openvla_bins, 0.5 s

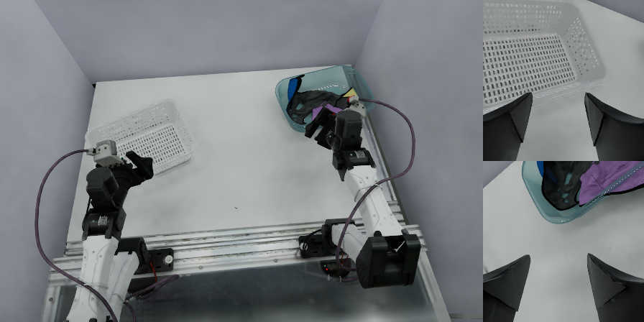R 248 -97 949, -4 -52 85, 89 37 27, 74. L -315 5 906, 2 -70 72, 92 -26 -28, 70. Camera 993, -2 -47 -89

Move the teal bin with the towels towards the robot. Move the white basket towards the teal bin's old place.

117 122 140 111 150 76 196 129 132 133 100 104 188 172
